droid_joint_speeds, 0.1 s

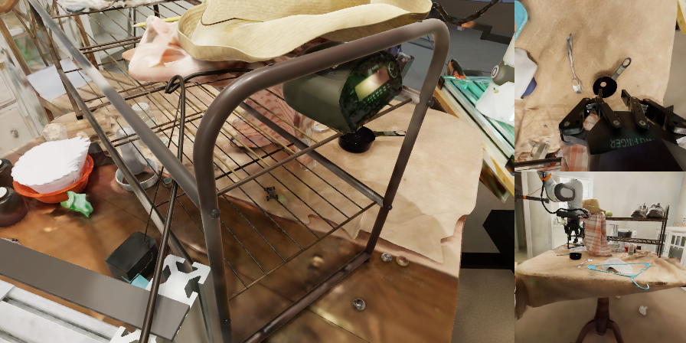R joints 17 -2 3 -146 11 145 -32, 429 168 143, -1 12 -99, -67 74 9, 45. Camera 661 892 496, 4 -76 -64, -100 -6 0

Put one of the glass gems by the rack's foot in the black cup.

[0.19, 0.05, 0.17, -0.09, -0.19, 0.32, 0.98, 0.46]
